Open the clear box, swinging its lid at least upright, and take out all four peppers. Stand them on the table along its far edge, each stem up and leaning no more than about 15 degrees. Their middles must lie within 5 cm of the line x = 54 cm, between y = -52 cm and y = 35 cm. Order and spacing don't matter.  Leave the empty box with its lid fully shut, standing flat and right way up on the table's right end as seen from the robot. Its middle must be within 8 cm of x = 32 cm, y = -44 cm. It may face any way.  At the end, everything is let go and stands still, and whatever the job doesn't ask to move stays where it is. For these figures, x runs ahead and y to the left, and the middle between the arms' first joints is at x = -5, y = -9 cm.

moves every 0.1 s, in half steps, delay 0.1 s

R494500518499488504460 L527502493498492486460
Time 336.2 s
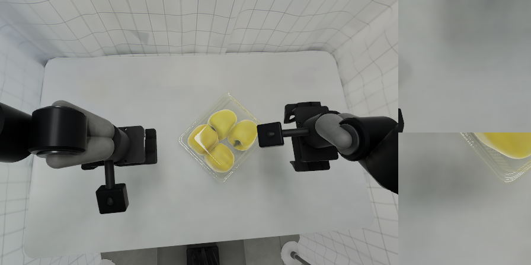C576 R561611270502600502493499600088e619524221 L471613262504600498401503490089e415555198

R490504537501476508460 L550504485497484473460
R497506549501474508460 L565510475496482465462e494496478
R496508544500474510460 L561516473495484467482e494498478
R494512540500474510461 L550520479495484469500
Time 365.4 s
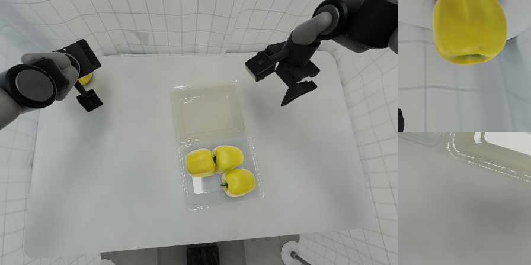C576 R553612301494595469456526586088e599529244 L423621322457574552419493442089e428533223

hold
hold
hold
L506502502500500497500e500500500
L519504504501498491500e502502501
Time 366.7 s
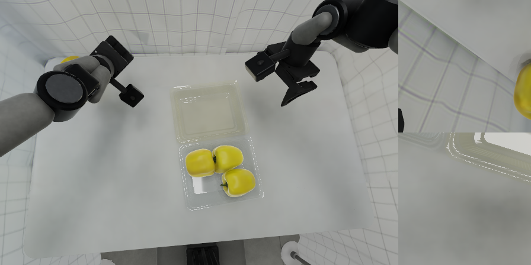C576 R553612301494595469456526586088e599529244 L450624324485580558432535435089e430536225

L622494499511482451500e512518514
L616494492509478450500e512518514
L606496483505474452500e513520512
L597498474502472457500e513520512
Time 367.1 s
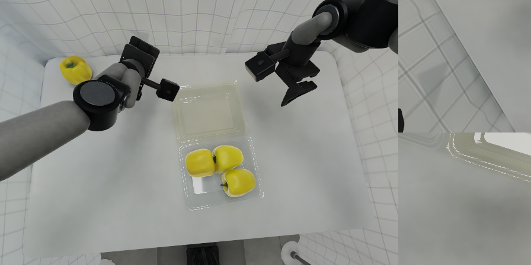C576 R553612301494595469456526586088e599529244 L472624323504578562461559429089e432539228

L592502465496470460500e515520513
L585506453490470466500e515520513
L578510443488472472500e516520512
L572512434485474477500e516520512
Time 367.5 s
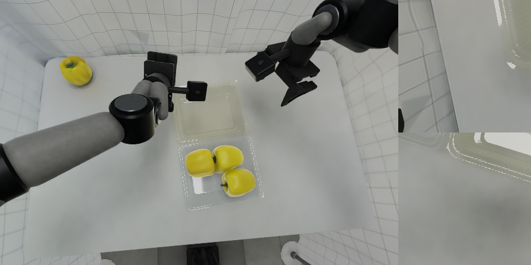C576 R553612301494595469456526586088e599529244 L488625314510579560496561421089e434543230

L565516423480474483500e516520512
L560512417478478489500e516518512
L555510409476484492500e516518509
L550508406476488495500e514518508
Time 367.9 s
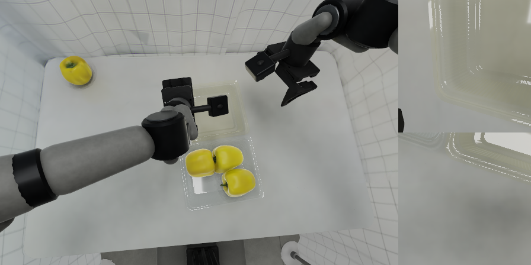C576 R553612301494595469456526586088e599529244 L500629297509587548517547413089e437547232

L542504407476492500500e514516508
L539500408476496502500e516516509
L532492415478500504500e514514508
L528490419479502505500e513512507
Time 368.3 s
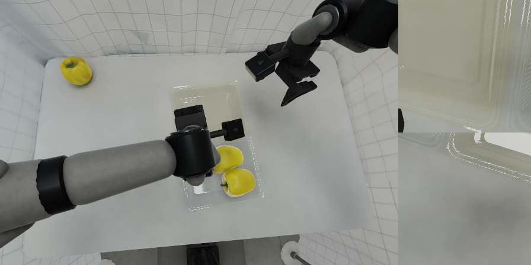C576 R553612301494595469456526586088e599529244 L507631277506595531523529407089e440550233

L521488429484504506500e513510507
L519488442487506505500e511510505
L514488453488506503500e508508503
L511490468493506503500e506506502
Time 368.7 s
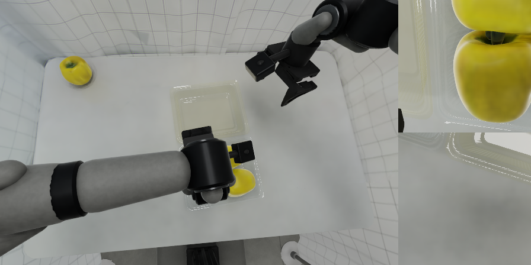C576 R553612301494595469456526586088e599529244 L510629263502598518520517403089e441552234

L509492484e505502504
L506494495e503502502
L504496501
L504496505
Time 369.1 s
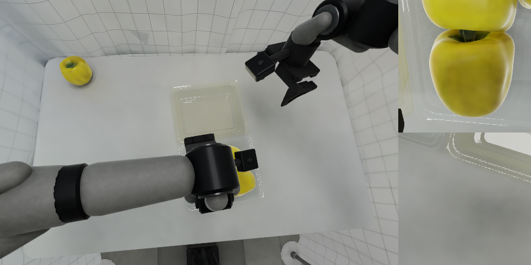C576 R553612301494595469456526586088e599529244 L511629259502599515518514403089e442552234

L504496505
L504496505
L504496505
L504496505
L502496504
L500498503
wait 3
L507516500504506501500
L514534501509512501500
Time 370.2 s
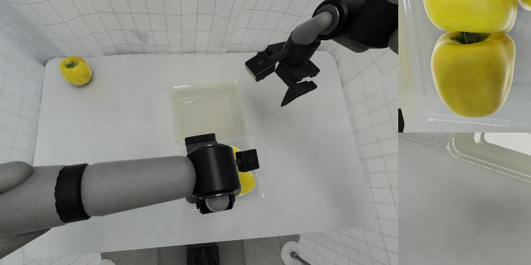C576 R553612301494595469456526586088e599529244 L511628259502599517517516403089e443553234

L517546497509516501500
L512544504510516500500
L510542507507512500500
L507544507504508501500
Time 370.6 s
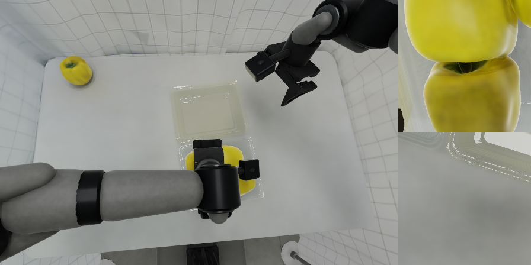C576 R553612301494595469456526586088e599529244 L514636260503597524506524403089e445553236

L505536506e506526495
L503528500e501526491
L499522494
L496514502
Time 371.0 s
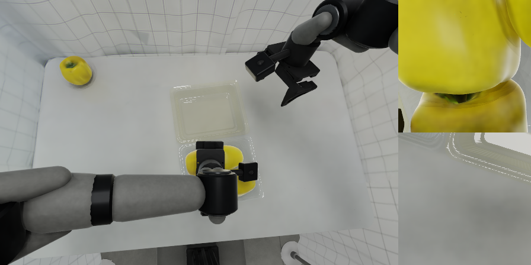C576 R553612301494595469456526586088e599529244 L516643260504596526503526403089e447557236

L498508503497498500495
L500504500498498499495
L500504500498498499492
L500504500498500499492
